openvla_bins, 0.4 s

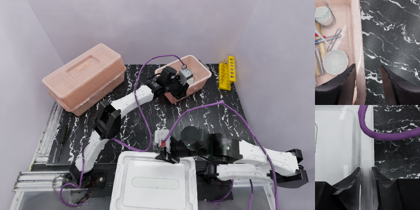R 0 189 652, -88 21 42, 5 -85 53, 18. L 143 -73 945, 77 -5 64, 48 72 -51, 40. Camera 897, 2 -54 -84

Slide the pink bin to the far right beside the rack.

143 105 143 127 152 166 9 102 111 94 132 128 121 112
